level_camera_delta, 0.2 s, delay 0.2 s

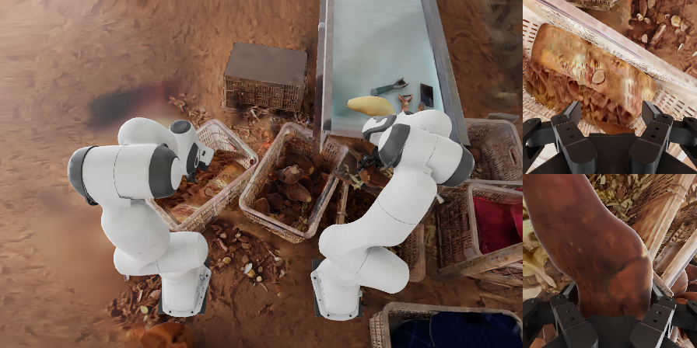R 496 1204 641, -24 95 -20, -94 -28 -20, 73. L -257 1137 588, 0 100 -1, -29 0 -96, 70. Camera 1537, 1 89 46, 100 -1 0

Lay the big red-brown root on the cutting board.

R502501500500499500460 L500500500500500500501
